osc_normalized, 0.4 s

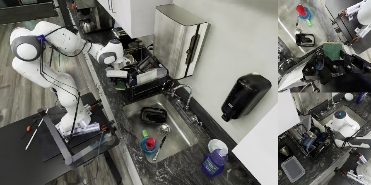R 355 -2 361, 0 -7 -100, -77 63 -4, 65. Camera 8 -813 1172, 37 59 -71, 85 -53 0

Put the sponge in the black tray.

[0.267, -0.457, -0.123, 0.054, -0.022, -0.008, 0.45]
